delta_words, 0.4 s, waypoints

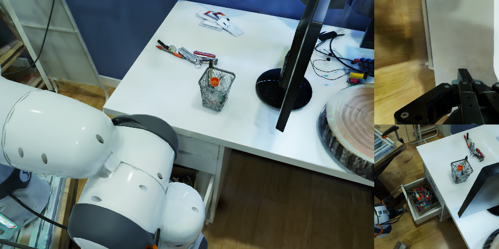R -81 1048 351, 13 74 66, 31 -66 68, 0. Camera 748, 0 78 63, 100 0 0

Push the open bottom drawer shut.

R up 1 away 1 tipaway 0
